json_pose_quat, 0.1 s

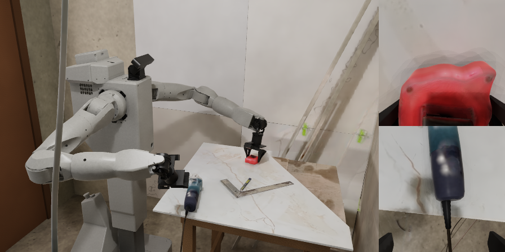R 444 -372 176, 6 63 -77, 99 7 14, 80. L 676 291 33, -9 -20 -98, -93 38 1, 69. Base. Camera 868 -1533 893, -29 89 -34, 95 31 0
{"right": {"position": [0.444, -0.372, 0.176], "rotation": [0.198, -0.623, -0.705, -0.275], "gripper": 0.080}, "left": {"position": [0.676, 0.291, 0.033], "rotation": [0.092, 0.555, -0.825, 0.058], "gripper": 0.069}, "base": [0.000, 0.000, 0.000]}

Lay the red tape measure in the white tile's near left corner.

{"right": {"gripper": 0.081}, "left": {"position": [0.672, 0.289, 0.038], "rotation": [0.096, 0.552, -0.827, 0.050], "gripper": 0.028}}
